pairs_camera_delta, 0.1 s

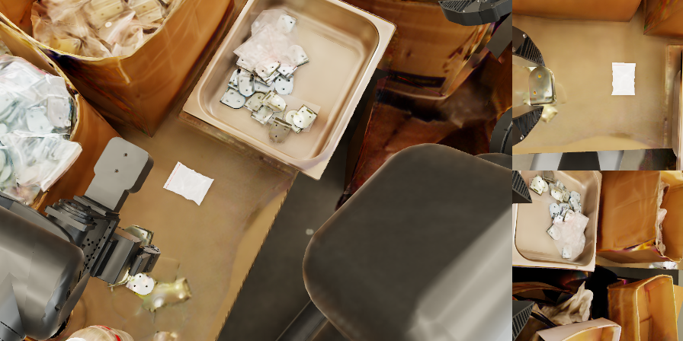R 270 -278 795, -77 -11 63, 35 -89 28, 94. L -171 104 748, 10 12 99, 88 45 -14, 44. Camera 915, 0 -30 -95

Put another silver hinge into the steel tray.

L: position x=+9 y=-26 z=+16 rotation rx=+1.8 ry=+0.9 rz=+1.8 grip=-13
